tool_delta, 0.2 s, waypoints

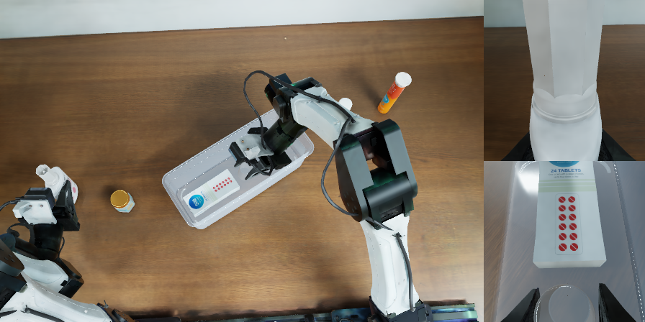R 7 857 306, -60 70 -39, -55 0 84, 34. L -394 822 255, -2 18 98, 100 1 2, 32. Camera 893, 0 93 36, 100 0 0

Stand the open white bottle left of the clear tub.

R500500500500500500489 L497503498499499498468
